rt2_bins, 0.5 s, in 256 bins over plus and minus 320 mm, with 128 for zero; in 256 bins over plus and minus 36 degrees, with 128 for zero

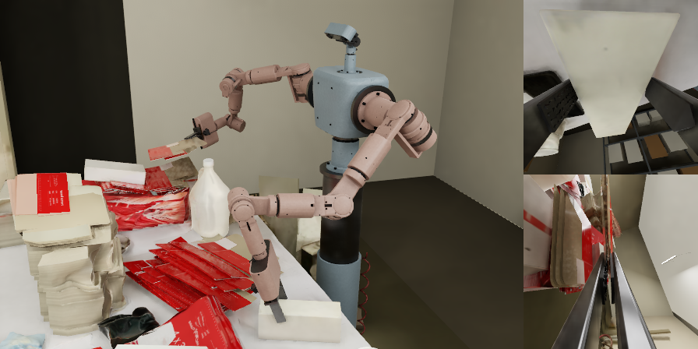R 468 -601 271, 76 64 -6, 21 -15 97, 3. L 461 505 84, -33 2 -94, -41 -90 13, 82. Camera 947 1676 941, -32 -88 -34, -94 34 0

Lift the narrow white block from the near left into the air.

0 130 128 124 103 130 127 255 127 129 119 150 119 128 19
